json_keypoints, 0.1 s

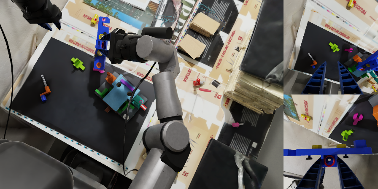R 492 136 184, 1 78 -63, -89 -28 -36, 32. L 457 308 228, -2 -8 -100, 50 -86 6, 27. Camera 229 -168 971, 19 10 -98, 44 -90 0
{"right": {"points": [490.5, 43.0, 259.3, 514.6, 143.8, 193.5, 468.4, 129.1, 174.6]}, "left": {"points": [459.5, 317.9, 347.6, 468.6, 287.8, 229.5, 445.1, 328.1, 226.6]}}

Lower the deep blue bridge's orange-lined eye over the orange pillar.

{"right": {"points": [495.1, 25.1, 266.6, 516.4, 123.8, 199.1, 480.6, 117.4, 189.0]}, "left": {"points": [459.0, 318.0, 346.8, 467.9, 287.8, 228.7, 444.2, 328.3, 225.9]}}
